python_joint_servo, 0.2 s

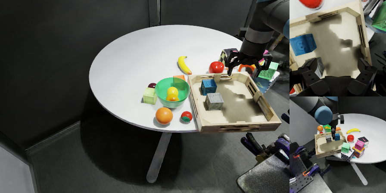R joints -197 -76 128 -142 -90 25, 463 2 137, 0 0 -100, -67 -75 0, 83. Camera 142 553 587, 65 -26 -71, -44 -89 -8
arm.servo_j([-3.430, -1.331, 2.235, -2.472, -1.571, 0.440])
arm.gripper.move(0.083)

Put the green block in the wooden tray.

arm.servo_j([-3.643, -1.391, 2.196, -2.372, -1.571, 0.447])
arm.gripper.move(0.085)
